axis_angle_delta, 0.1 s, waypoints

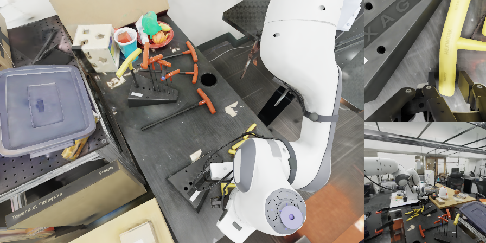R 659 199 19, -4 -14 -99, -79 61 -5, 33. Camera 808 145 706, -30 -33 -89, -74 67 0

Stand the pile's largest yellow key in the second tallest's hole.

position: 0.0 0.2 -0.2; rotation: 0.96 -0.10 0.27 0.6; gripper: 3.3
